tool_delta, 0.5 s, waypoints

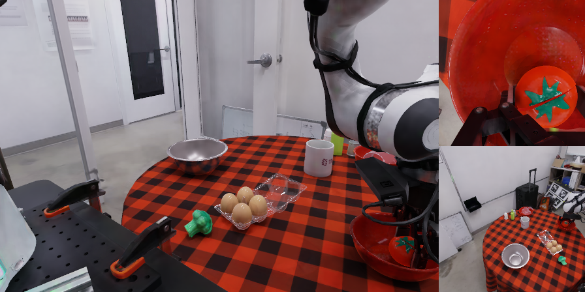R 348 396 434, 0 100 0, 15 0 99, 67. Camera 416, -1 36 93, 100 3 0

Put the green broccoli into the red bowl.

R507501441500500501499
